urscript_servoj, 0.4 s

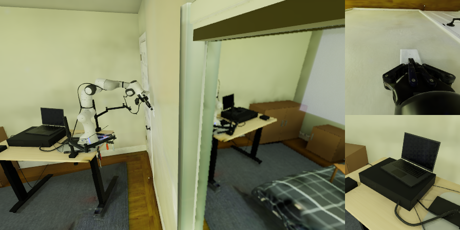R joints -1 10 -3 -94 15 130 -28, -730 19 421, -47 -14 -87, 29 -96 0, 0. Camera -1005 1660 999, 3 -93 -37, -100 -3 0
servoj([-0.0210, 0.1699, -0.0593, -1.6433, 0.2581, 2.2769, -0.4830])
rq_move(255)

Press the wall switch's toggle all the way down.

servoj([-0.0200, 0.1694, -0.0578, -1.6864, 0.2664, 2.3222, -0.4895])
rq_move(254)
